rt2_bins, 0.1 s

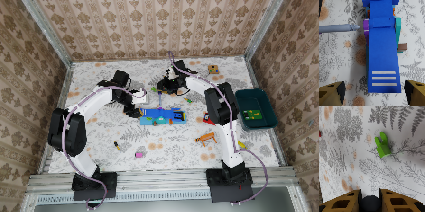R 462 -6 65, 19 70 -69, 1 -70 -71, 21. L 324 89 120, 6 -56 -83, -100 -2 -6, 66. Camera -138 -9 939, 49 1 -87, -3 -100 -2

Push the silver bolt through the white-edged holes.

0 128 128 128 128 128 128 235 128 128 128 128 128 128 75
